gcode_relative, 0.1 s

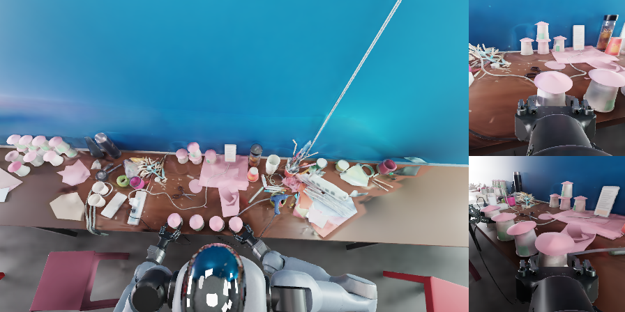R 292 -36 32, 64 64 -42, 70 -71 -1, 61. L 297 296 32, 88 -20 -42, -22 -98 0, 62. Camera 46 -36 1277, 48 1 -88, 4 -100 1

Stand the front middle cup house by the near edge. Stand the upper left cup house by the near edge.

T1 G91 G1 X0.2 Y0.3 Z-0.1 A0.0 B0.0 C0.0 S58.3
T2 G91 G1 X0.1 Y1.1 Z-0.6 A0.0 B0.0 C0.2 S59.8
